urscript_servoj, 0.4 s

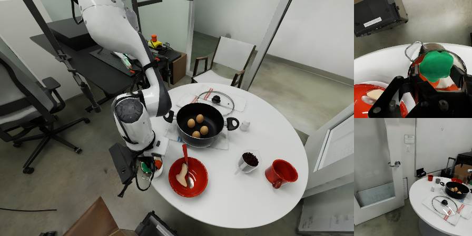R joints -46 70 8 -76 -12 145 -105, 543 -434 57, 0 0 -100, -95 31 0, 53. Camera 775 -556 631, -40 53 -75, 79 61 1
servoj([-0.7990, 1.2302, 0.1478, -1.3208, -0.2125, 2.5356, -1.8323])
rq_move(96)

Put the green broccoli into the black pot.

servoj([-0.7988, 1.1405, 0.1522, -1.4069, -0.2089, 2.5311, -1.8241])
rq_move(217)
